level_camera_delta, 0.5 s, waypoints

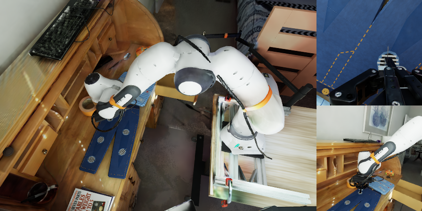R -279 942 511, 1 100 -1, -93 0 -37, 0. Camera 1109, 0 85 53, 100 0 0

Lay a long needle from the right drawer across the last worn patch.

R498502500501501500500
